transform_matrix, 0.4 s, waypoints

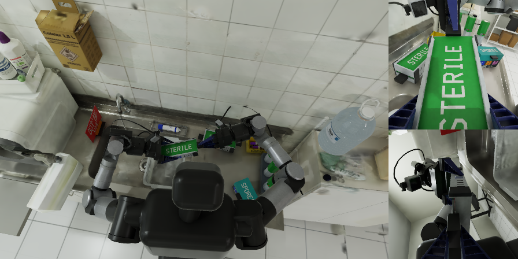R 344 -33 224, -23 96 -17, -18 -21 -96, 16. L 321 86 187, 7 -96 -28, -97 -14 22, 80. Camera -109 -14 1239, 47 1 -88, 5 -100 1
right matrix: 0.957 -0.176 -0.231 0.344 0.193 -0.212 0.958 -0.033 -0.217 -0.961 -0.169 0.224; gripper: 0.016
left matrix: 0.248 -0.966 0.072 0.321 -0.258 -0.137 -0.956 0.086 0.934 0.219 -0.283 0.187; gripper: 0.080

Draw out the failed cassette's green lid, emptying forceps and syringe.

right matrix: 0.964 -0.174 -0.202 0.349 0.161 -0.224 0.961 -0.049 -0.212 -0.959 -0.188 0.230; gripper: 0.000
left matrix: 0.252 -0.964 0.080 0.324 -0.263 -0.148 -0.953 0.088 0.931 0.219 -0.291 0.185; gripper: 0.060
